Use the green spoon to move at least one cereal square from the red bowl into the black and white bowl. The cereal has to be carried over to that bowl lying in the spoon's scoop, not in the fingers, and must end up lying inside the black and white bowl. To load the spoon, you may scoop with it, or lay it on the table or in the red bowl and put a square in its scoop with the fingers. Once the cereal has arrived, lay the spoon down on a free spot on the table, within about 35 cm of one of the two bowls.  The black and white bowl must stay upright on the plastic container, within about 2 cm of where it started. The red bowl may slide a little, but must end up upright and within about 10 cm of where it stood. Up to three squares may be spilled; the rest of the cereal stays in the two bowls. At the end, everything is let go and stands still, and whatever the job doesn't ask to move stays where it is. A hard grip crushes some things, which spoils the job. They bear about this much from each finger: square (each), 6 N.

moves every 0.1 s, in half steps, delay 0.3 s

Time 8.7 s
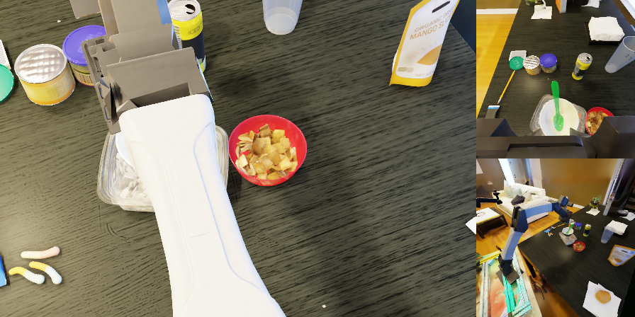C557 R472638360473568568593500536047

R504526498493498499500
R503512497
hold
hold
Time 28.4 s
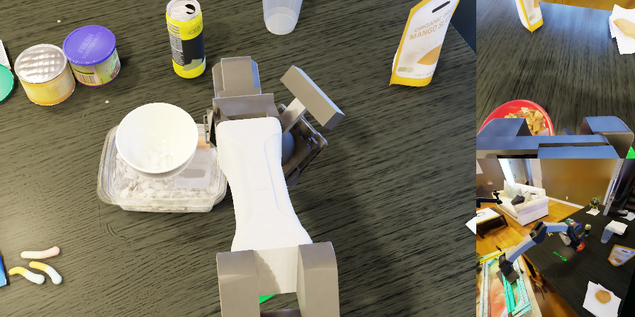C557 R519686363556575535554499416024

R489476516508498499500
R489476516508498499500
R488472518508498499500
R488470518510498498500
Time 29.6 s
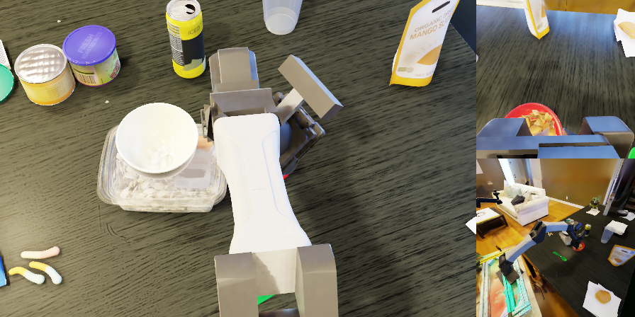C557 R518682366555574539555503416024

R478472501498490486500
R498488501498496490500
R510496502499500492500
R511498504500502491500
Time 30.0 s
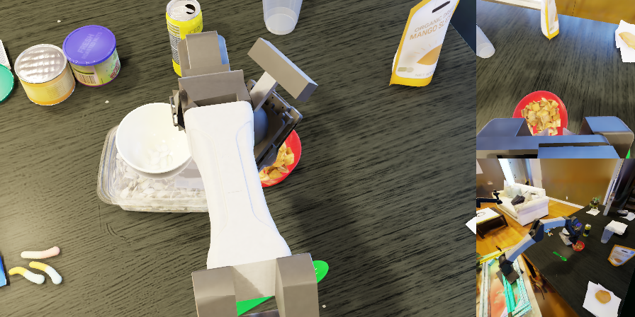C557 R509674365554573542563498422024

R509502505501502493500
R510504502499502492500
R510508502499502494500
R507510501
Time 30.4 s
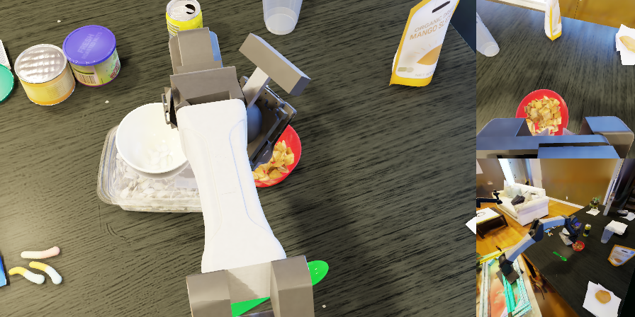C557 R509673365555572542563498423024

R504514498
R500514496
R500516496
R500514496
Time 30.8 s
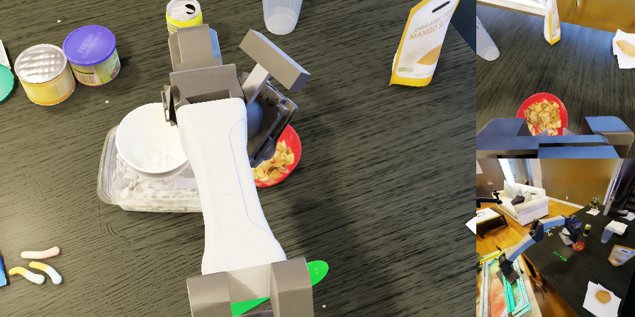C557 R510671366557570543563497422024

R500510496
R498506496
hold
hold
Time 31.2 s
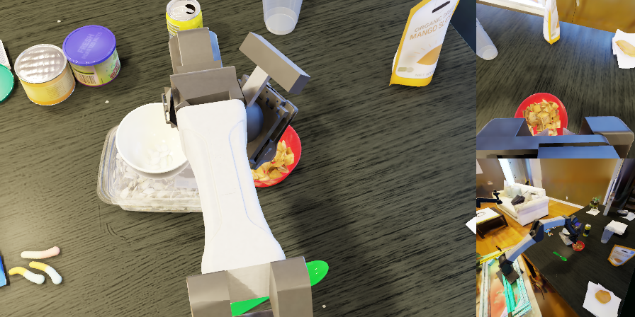C557 R510673366557571542562496422024

R498496501
R498494501
R498494501
R498494501
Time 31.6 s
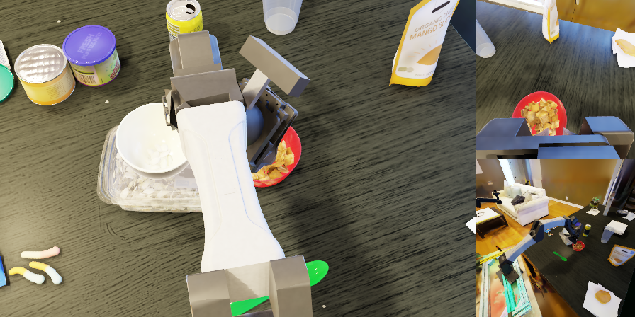C557 R510674365557571541562495422024

R498496501
R498496501
R498494501
R498494501
R499494503
R500498511501490506500
R502502519500482509500
R496506526497466512500
R496494530499454513500
R500482530501448513500
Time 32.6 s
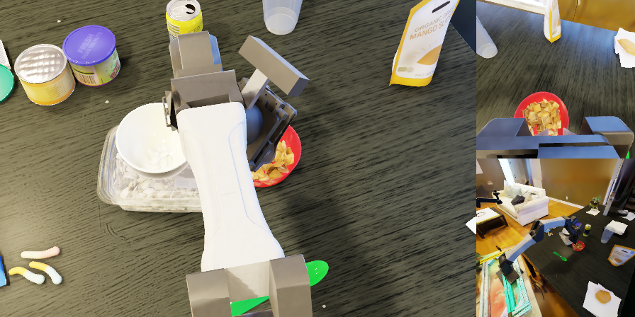C557 R509676367555572544565497424024

R501468526502446510500
R499456522505454507500
R495454518504460505500
R493458510503474503500
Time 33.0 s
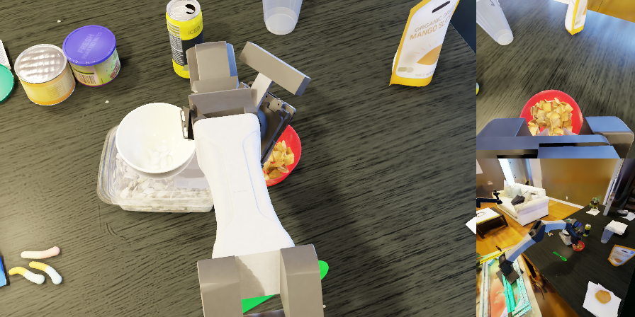C557 R509682372539575554580502439024

R496462506503484503500
R500464504505492502500
R504460505507494501500
R507460506507496501500
